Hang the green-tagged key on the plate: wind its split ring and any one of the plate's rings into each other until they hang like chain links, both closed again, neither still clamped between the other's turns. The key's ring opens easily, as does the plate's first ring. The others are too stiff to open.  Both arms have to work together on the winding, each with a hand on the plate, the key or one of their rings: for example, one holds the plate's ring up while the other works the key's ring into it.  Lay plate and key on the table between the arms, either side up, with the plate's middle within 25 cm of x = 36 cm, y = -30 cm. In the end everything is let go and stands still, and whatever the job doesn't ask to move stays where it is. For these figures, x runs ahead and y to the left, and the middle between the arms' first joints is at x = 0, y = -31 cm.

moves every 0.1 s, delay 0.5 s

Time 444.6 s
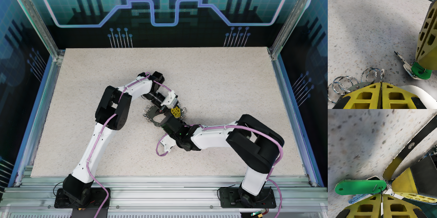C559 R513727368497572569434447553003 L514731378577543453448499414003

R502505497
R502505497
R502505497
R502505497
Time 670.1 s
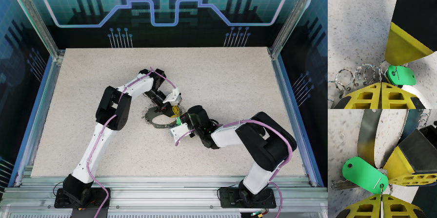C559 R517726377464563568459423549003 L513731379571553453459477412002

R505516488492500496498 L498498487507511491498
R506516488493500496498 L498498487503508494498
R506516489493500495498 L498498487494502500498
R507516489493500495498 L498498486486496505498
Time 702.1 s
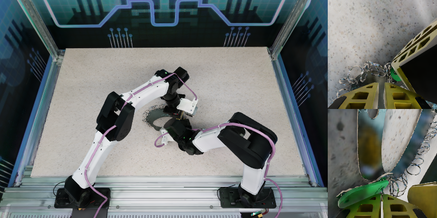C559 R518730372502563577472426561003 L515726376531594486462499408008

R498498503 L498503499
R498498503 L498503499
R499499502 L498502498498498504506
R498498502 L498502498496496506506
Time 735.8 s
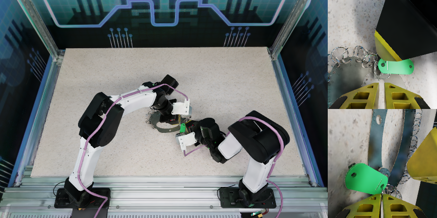C559 R521730370452553570474415546003 L512726370549587490486497401007

R501502500
hold
hold
hold
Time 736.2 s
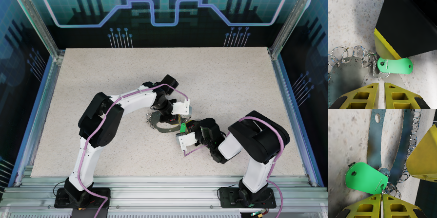C559 R521730370453552571474415545003 L512726370549587490486497401007

hold
hold
hold
hold
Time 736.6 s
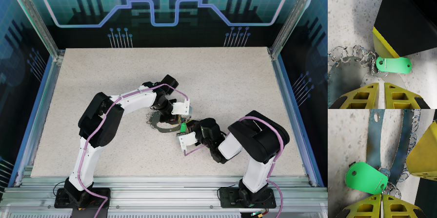C559 R522730370453552572475414545003 L512726370549587490486497401007

L499501499499503499507
L499501499498507498507
L501501500497509498500
L502501505498509497500
L502503508498509497500
L501510507496510498500
L499517505495511499500
L499518504494511499500
L499517502494511499500
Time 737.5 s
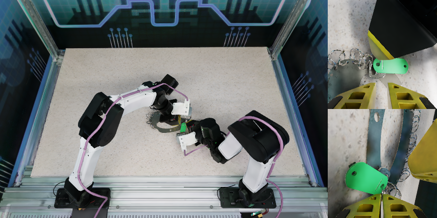C559 R522730370453552572475414545003 L513724370551585488482497402014

L500516502495511498500
L501516501495511498500
L501517501495511498500
L502517502496508499500
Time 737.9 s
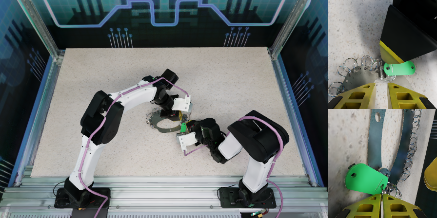C559 R522730370453552572475415545003 L515722373553583485474499403014

L501518502496506500500
L500518502496504501500
L500520501496502501500
L499523498495501502500
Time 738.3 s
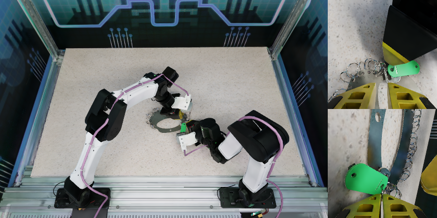C559 R522730370453552572475415545003 L516723374555581479465500406014

L498522497495501502500
L498522498495501502500
L498522498495501502500
L498522498495501502500
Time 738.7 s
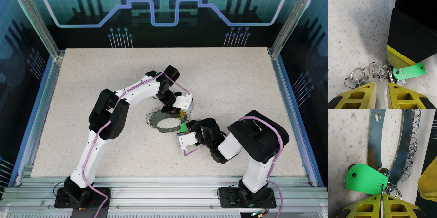C559 R522730370453552572475415545003 L518723376555580477461501408014

L498521498496501502500
L498520498496501502500
L499517499497501502500
L499509500
hold
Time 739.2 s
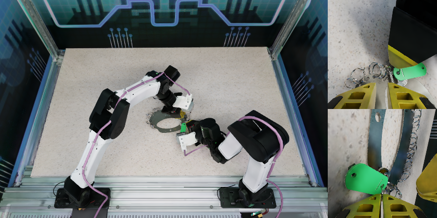C559 R522730370453552572475415545003 L518724376555580477460501408014

L500495501
L500496501
L499497500
L499498500
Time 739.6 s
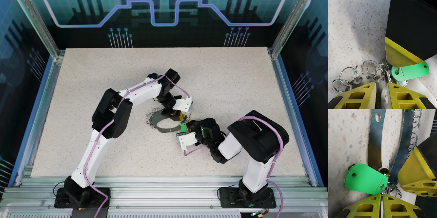C559 R522730370453552572475415545003 L517730375553581474460496408014

hold
hold
hold
hold
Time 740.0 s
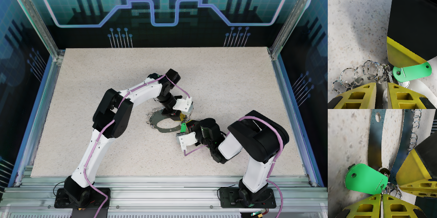C559 R522730370453552572475415545003 L518729375553580474459497409014

hold
L501499500
L503500501
L504500501
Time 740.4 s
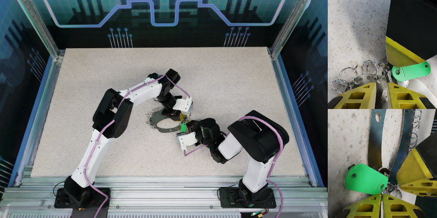C559 R522730370453552572475415545003 L517729375553581473459497409014

L504501501
L504505499
L504508497
L505509496
L506510496
L505510496
L504510497
L503510497498499501495
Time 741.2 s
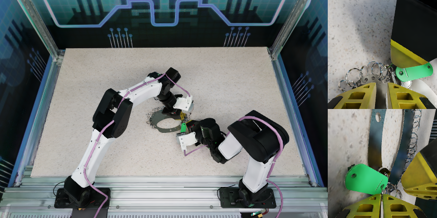C559 R522730370453552572475415545003 L518728376554580475459498409014

L503510496498499501495
L503510495
L503510494
L502510493
L502510493
L502510493
L502510493
L502510493
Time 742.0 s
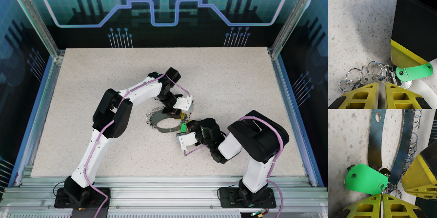C559 R522730370453552572475415545003 L518728376554580475459498409009

L502509493
L503507495
L505502498
L505500499
L503500499
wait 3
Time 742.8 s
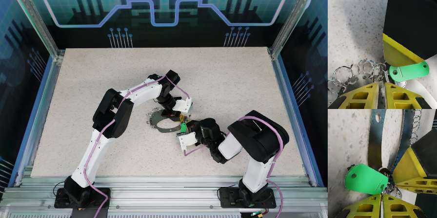C559 R522730370453552572475415545003 L517731374553581473461495408009

hold
L499499500500500500506
L498498501500500500506
L498497501
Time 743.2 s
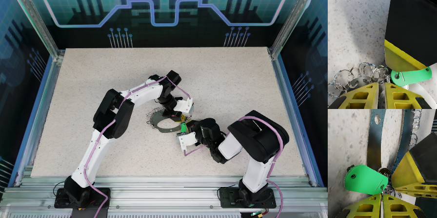C559 R522730370453552572475415545003 L518731374553580473461496408009

L497496501
L498496502
L499496504
L500496506
L501495507
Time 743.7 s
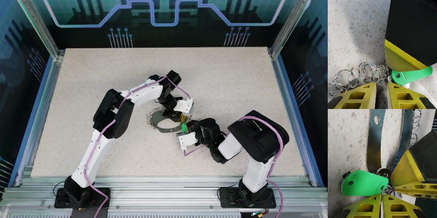C559 R522730370453552572475415545003 L518731374553580473461496408014

L502495508
L502497508
L500500506
L497503502
L495504500497500502500
L495504500497500502500
L495504500498500502500
